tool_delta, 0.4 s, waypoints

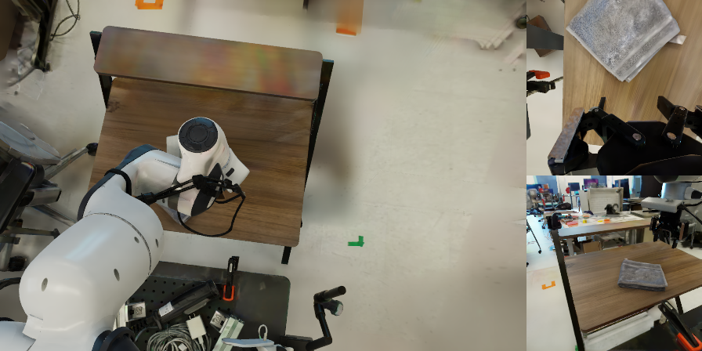R -110 963 205, 0 100 0, -7 0 100, 87. Camera 1072, 0 98 20, 100 0 0

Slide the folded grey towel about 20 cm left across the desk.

R500501503500500500500
